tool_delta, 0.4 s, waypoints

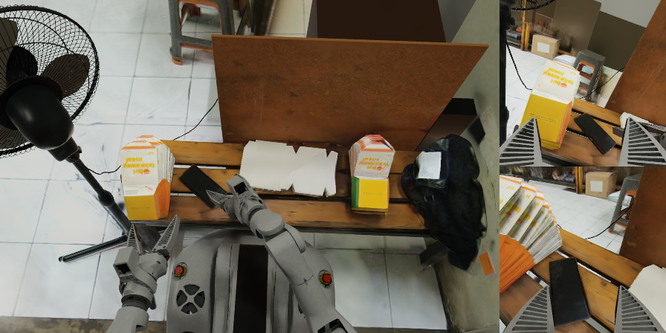R -86 1242 552, -43 62 66, 83 0 55, 93. L -260 1121 382, 3 38 93, 95 -31 10, 119. Camera 1348, 0 90 45, 100 0 0

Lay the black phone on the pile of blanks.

R491458604520467481501
